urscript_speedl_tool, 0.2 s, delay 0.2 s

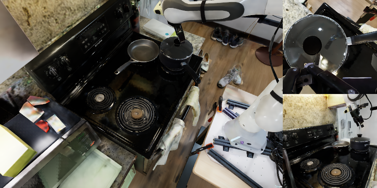R 205 577 711, 38 92 10, 17 3 -99, 88. Camera 882, 0 85 53, 100 0 0

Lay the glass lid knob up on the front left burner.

speedl(in_tool([0.047, -0.085, 0.013, 0.01, 0.01, -0.09]), a=5)
rq_move(1)
